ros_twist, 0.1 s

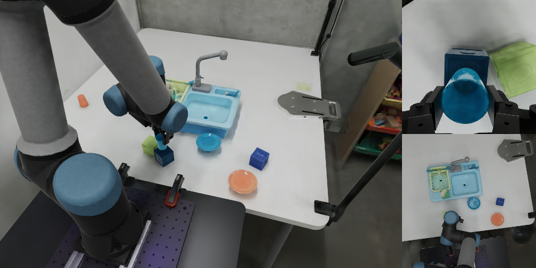R 361 14 124, 0 0 -100, 50 87 -1, 37. Camera -228 -294 792, 68 19 -71, 26 -96 0

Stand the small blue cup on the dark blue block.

twist: {linear: {x: -0.001, y: -0.006, z: -0.036}, angular: {x: 0.00, y: 0.00, z: 0.00}}
gripper: {position: 0.000}
